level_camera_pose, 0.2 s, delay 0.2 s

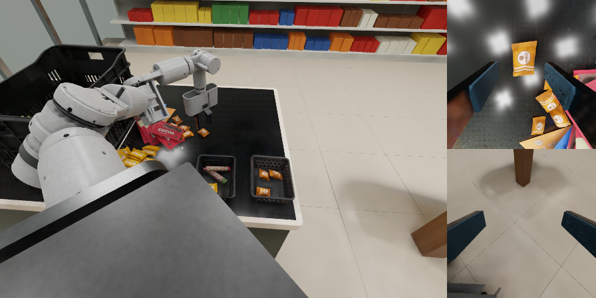R 658 775 -64, 56 68 47, 64 0 -76, 94. L -96 649 793, 0 100 0, -75 0 -66, 55. Base. Head 52 46. Camera 711, 0 72 69, 100 0 0
R665694234556568547564500424094 L476662448500600500425500434055 B500500500 E500500

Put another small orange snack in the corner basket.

L476664448499600499425499434055
